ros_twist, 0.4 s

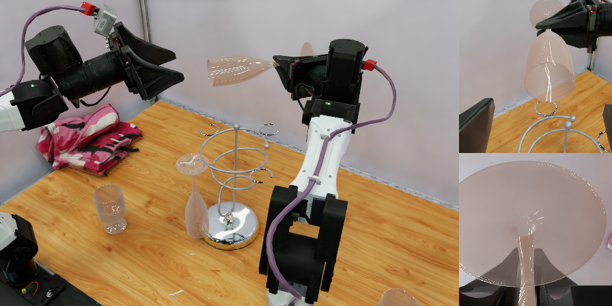R 496 -46 419, 64 77 -3, -3 -2 -100, 9. L 322 99 449, 74 -62 27, -65 -76 1, 79. Camera -237 -397 820, 66 43 -62, 55 -84 0

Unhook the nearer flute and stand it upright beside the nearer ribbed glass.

right_twist: {linear: {x: -0.001, y: 0.001, z: 0.000}, angular: {x: 0.00, y: 0.00, z: 0.00}}
right_gripper: {position: 0.000}
left_twist: {linear: {x: -0.001, y: -0.003, z: -0.002}, angular: {x: 0.02, y: 0.00, z: -0.01}}
left_gripper: {position: 0.080}
